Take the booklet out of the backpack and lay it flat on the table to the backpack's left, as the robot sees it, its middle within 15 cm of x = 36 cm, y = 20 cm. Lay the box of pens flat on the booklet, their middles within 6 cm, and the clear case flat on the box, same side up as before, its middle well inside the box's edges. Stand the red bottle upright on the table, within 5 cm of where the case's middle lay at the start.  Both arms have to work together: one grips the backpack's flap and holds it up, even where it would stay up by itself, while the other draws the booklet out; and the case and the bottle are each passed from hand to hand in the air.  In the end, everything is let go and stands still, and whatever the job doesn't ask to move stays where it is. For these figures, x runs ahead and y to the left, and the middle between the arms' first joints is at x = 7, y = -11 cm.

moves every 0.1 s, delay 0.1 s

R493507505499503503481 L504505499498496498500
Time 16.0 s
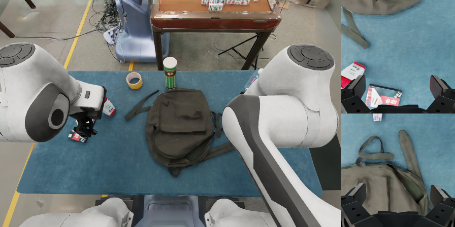C567 R559637301500600502499502400085e560553183 L436636303500600501497501400085e433553184

R486515510498505506481 L509511497495493496500
R480522516497506508484 L515518496492490494500
R478522517497507509493 L517520496491487493500
R478520517497507509500 L519520496490486492500
R479520516497507509500 L518520495490487492500
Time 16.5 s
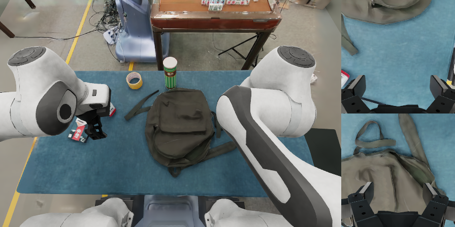C567 R550646307486599498488497401066e560549194 L443644300511599489516488402085e434550191

R478521517497507509500 L518520496490487492500
R478521517497507509500 L518520496490486492500
R478521516497507509500 L519520495491486491500
R478521516497507509500 L519521495491487491500
R478521516497507509500 L518521495491486492500
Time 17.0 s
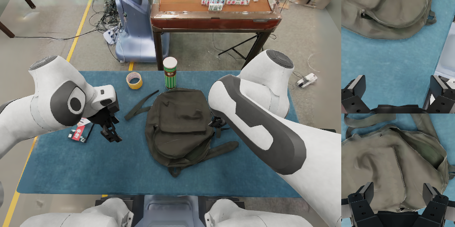C567 R539658315470595496476489404066e561546210 L452655297530593477536467413085e433547202

R478521517497507509500 L518521496490486492500
R479521517497507509500 L519521497491487492500
R479521517498507508500 L519521496491487492500
R488512510499504505500 L519521496491486492500
R496503503 L519520496491486492500
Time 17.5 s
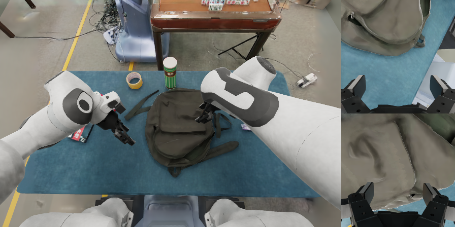C567 R530668323457590496467481408066e560545224 L461665294549582471550447432085e433545214

R501497499 L518521497491486492500
R500498499 L519521496490487492500
L518521496491487492500
L518521497491486492500
L519521497491486492500
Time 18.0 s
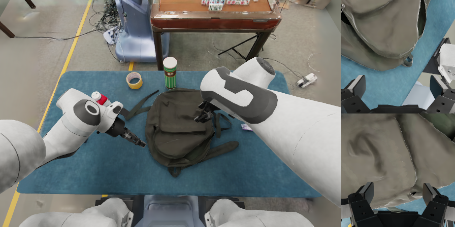C567 R530667322457590497467481408066e560545225 L470676292567569472556429457085e433545227

L518521496491487492500
L511513499495492496500
L509510499496493496500
L510508500496492496500
L511513497495493495500
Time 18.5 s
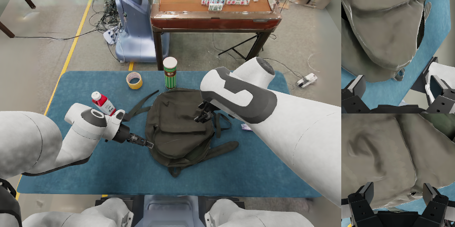C567 R530667322457590497467481408066e560545225 L477683290578559478554420476085e434547237

L507511498497495497500
L506506501497496497500
L506504500498496497500
L506506499497496497500
L505507500498496498500
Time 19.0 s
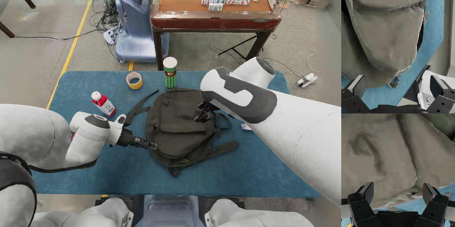C567 R530667322457590496467481408066e560545225 L480687289582554481552416485085e435549243

L505506499498497498500
L505505499498497498500
L504503499
L502501501
hold
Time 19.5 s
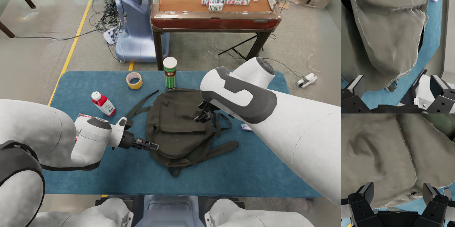C567 R530667322457590496467481408066e560545225 L481689289584552483551414490085e435550248

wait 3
L509508498
L518515496499500498500
L526516495
L526511498500500498500
L520497500500500496500
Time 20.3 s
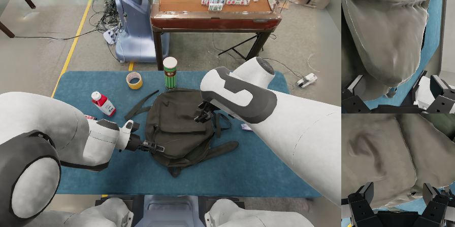C567 R530667322457590496467481408066e560545225 L490694287585549482548413491085e438552252

L515489499499499493500
L507477506499497493500
L504469512500495495500
L502474509500496497500
L502477511500496501500
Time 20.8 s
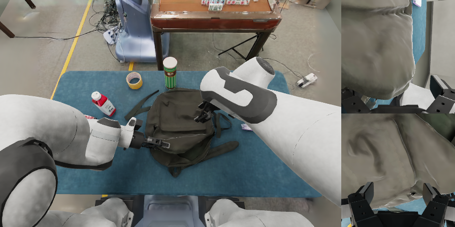C567 R530667322457590496467481408066e560545225 L495683290590541486540409493085e438550247

L501480517500495503500
L503473524501494504500
L503476525500494505500
L501485525500494506500
L501489531500494506500
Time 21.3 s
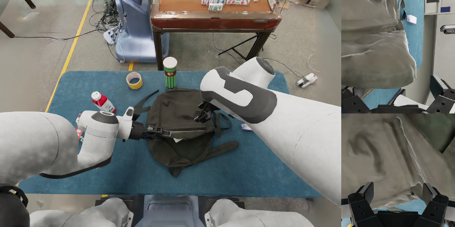C567 R530667322457590496467481408066e560545225 L496673301588548495548412497085e437547236

L502490532500494505500
L501495532500494505500
L501500533500494506500
R495509500 L501505533499494506500
R491516500 L502507531499495505500
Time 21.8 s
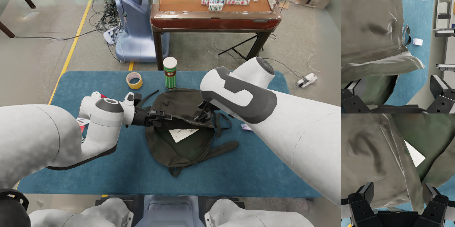C567 R529668322457590496467480408066e559545226 L497670318583556505556417503085e438547236

R492515500 L501505519500497503500
R494513500 L500502507
R494512500
R492516499
R494512500
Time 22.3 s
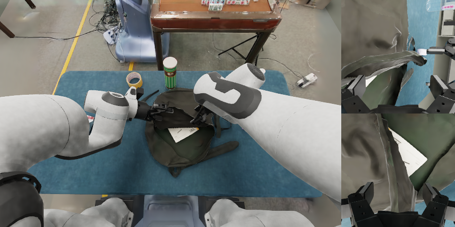C567 R525676322457590496467480408066e558546231 L497672323581558507558419505085e439548240

R497506500
R497505500
R497508500
R496509500
R497507500
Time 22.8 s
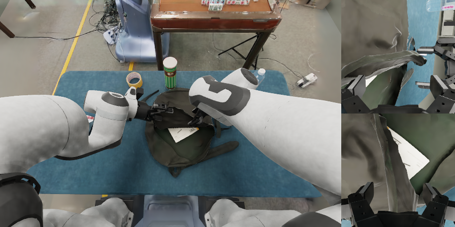C567 R524680322457590496467480408066e556547235 L497672323581558507558419505085e439548240

R496505500
R497506500
R498504500
hold
hold
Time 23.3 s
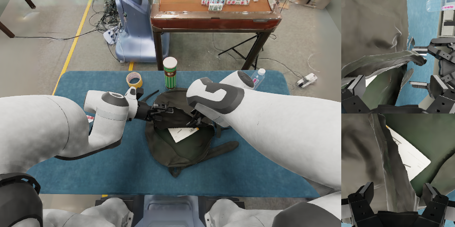C567 R522682322457590496467480408066e556547237 L497672323581558507558419505085e439548240

hold
hold
hold
R500500500500500500460 L500500500500500500460
R500500500500500500460 L500500500500500500460
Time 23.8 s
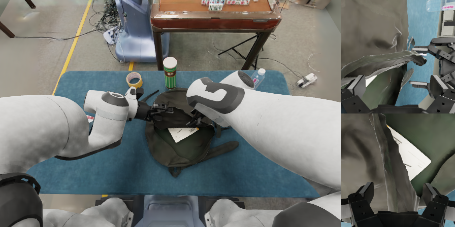C567 R522682322457590496467480408062e556547237 L497672323581558507558419505082e439547239

R500500500500500500460 L501501491501500504460
R500500500500500500460 L503502482502499507460
R500500500500500500460 L505504472502499511465
R500500500500500500464 L506506471503499513473
R499494504495500499473 L504515477504499515482
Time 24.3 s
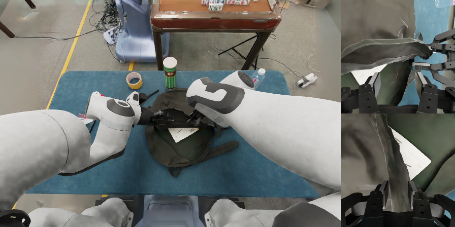C567 R522682322457590496467481408019e556547238 L498674314572569510569428503039e440546232

R498488508490500498481 L504521481504499515491
R497481517485500497488 L501529490503499514500
R497480521482500496488 L500530497503499513500
R498488514488499497489 L500520502502499507500
R498491514490499497490 L502516502502499506500
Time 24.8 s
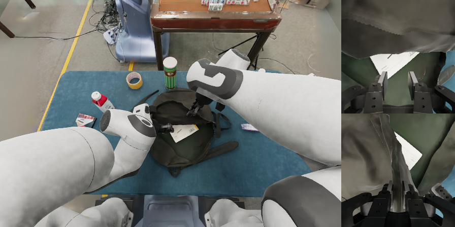C567 R521674329460589476466462414011e555550245 L499686308553583515584446501029e444547232

R498492509490500497490 L499515503502500506500
R498489514488500497490 L500520501502500507500
R499493513493500498490 L502514502501500504500
R500497506494500498490 L500509503501500503500
R500497504495500498490 L501508501501500503500
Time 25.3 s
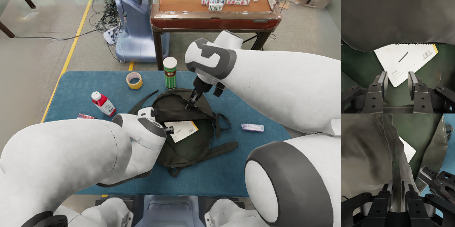C567 R520670333463586464464451420011e554553254 L498692309546587518588453499029e448549239

R500496507495500498490 L501510501501500503500
R500497508496500499490 L502509502501500503500
R500498505496500499490 L501508502501500503500
R500497505496500498490 L500508502
R500497506496500498490 L501509501501500502500
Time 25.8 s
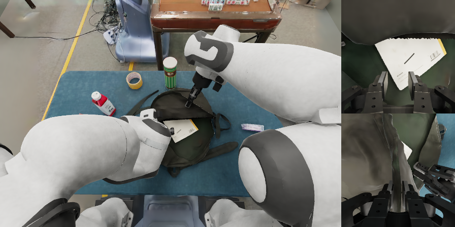C567 R520668335464583458464446424011e553555258 L498696308541589520591458499029e451550243

R500499504497499499490 L500506502
R500501502 L501502502
hold
hold
hold
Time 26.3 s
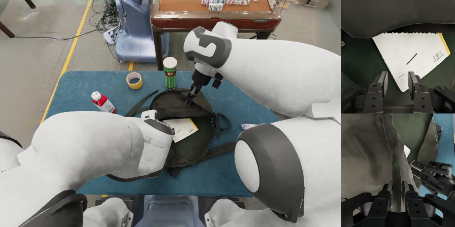C567 R519668336464582456464444425011e553557260 L498697309540589521591459499029e452551246

L500502504498496498500
L499504506497492496500
L498508510496487493500
L497510512496484492500
L498509514496484492500
L498508513496484492500
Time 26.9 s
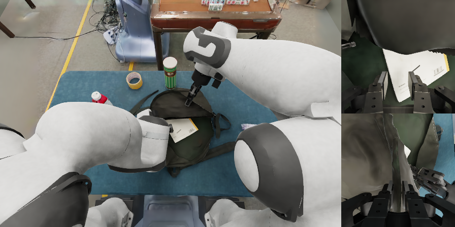C567 R519668336465582456464444425011e553557260 L497700314544586524583450524029e451553250

L498508512496485492500
L497508511496486493500
L499509508498491496500
L500508505499496498500
L502508502
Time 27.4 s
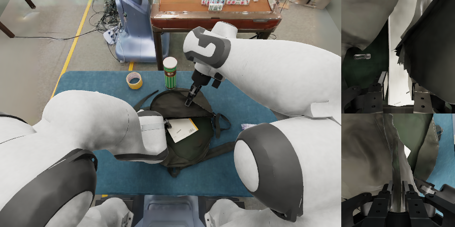C567 R519668336465582456464444425011e553557260 L496704318547583529571445543029e452555255

L501508503
L507505503
L512503503
L521501503
L526502503
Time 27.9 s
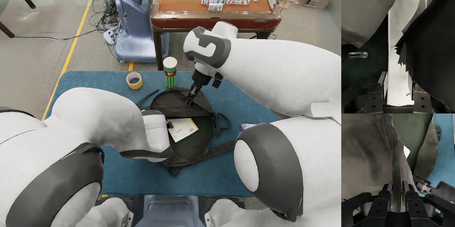C567 R520668336465583456464444425011e553557260 L500705319548583529571444543029e453557257

L527502504
L500500500
L500500500
L484499499
L499499501
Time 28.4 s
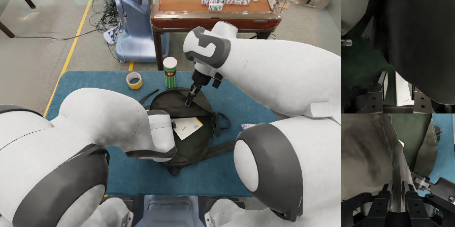C567 R520668336465582455464444425011e553557260 L500705319548583529571444543029e454557258

L505501499
L502501499
hold
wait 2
L505502497499500501500
L511502493498500503500
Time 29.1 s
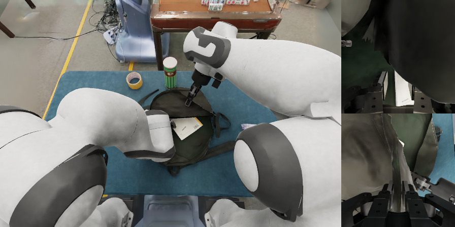C567 R520668336465582456464444425011e553557260 L501705318547583528571445543029e455557257

L516502490497500505500
L517501490497500505500
L515502492497500504500
L513502495498500504500
L517501497
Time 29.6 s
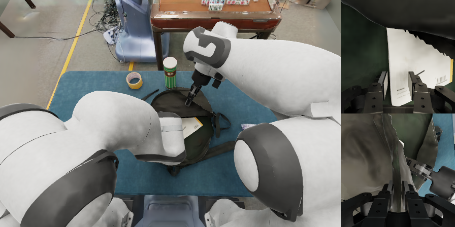C567 R520668336465582456464444425011e553557260 L508706314540588525575453545029e459559258

L522501498
L522501500
L520502501
L520502501
L519502500
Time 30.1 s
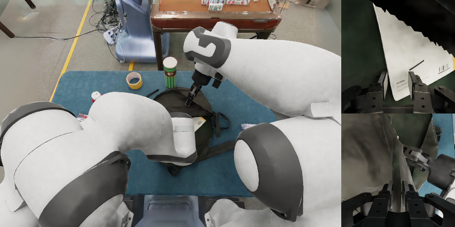C567 R520668336465582456464444425011e553557260 L518706314540589525576453545029e463561259

L515502499
L511502499
L508502496
L507501492499500500500
L508500490498500501500
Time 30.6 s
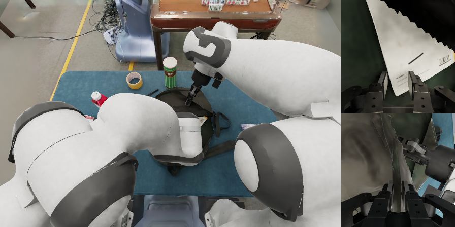C567 R520668336465582456464444425011e553557260 L522706314539589525576454546029e465563259

L508500490
L507499493498499502500
L504498496
L505497495499500502500
L504498495
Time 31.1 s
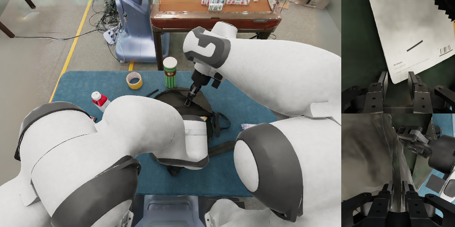C567 R519668336465582456464444425011e553557260 L525705310537590522577457548029e466563259

L501499498
hold
hold
hold
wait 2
L500503501
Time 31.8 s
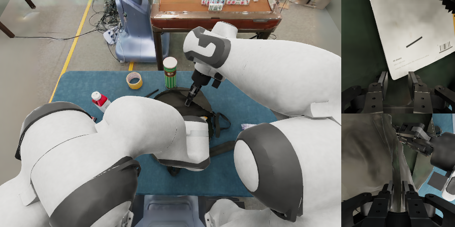C567 R519668336465582456464444425011e553557260 L525705309536590522577457548029e466563259

L500505502
L500505503
L501503503
L501502505
L501502506
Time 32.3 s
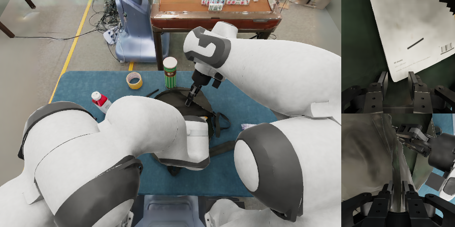C567 R520668336465582456464444425011e553557260 L525706310536590522577457547029e467564259

L501502506501501499500
L501500506501501498500
L500498504504501494500
L500500500500500500500
L500500500500500500500
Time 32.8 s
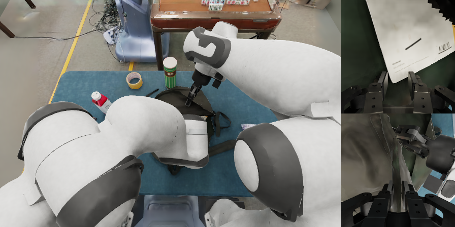C567 R520668336465582456464444425011e553557260 L525706312540589524576454546029e467564259

L503500499
L502500503
L496500500
Le497500503
hold
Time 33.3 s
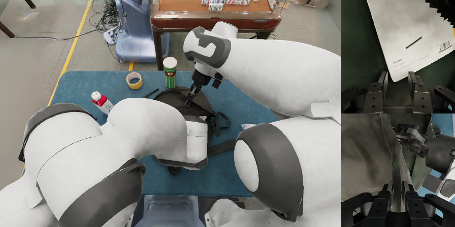C567 R520668336465582456464444425011e553557260 L526706312539589523576455546029e468563258

hold
hold
hold
hold
hold
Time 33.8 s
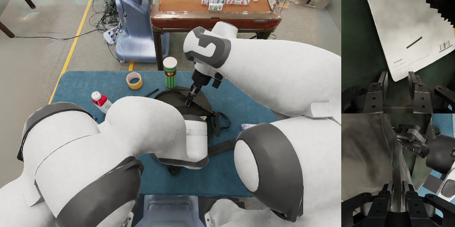C567 R520668336465582456464444425011e553557260 L526706312539589523576455546029e467563258

hold
L500501501
L500501501
L499500502502500497500
L498499504504500493500
L498498503507500489500
L498498502508500488500
L499498502508500489500
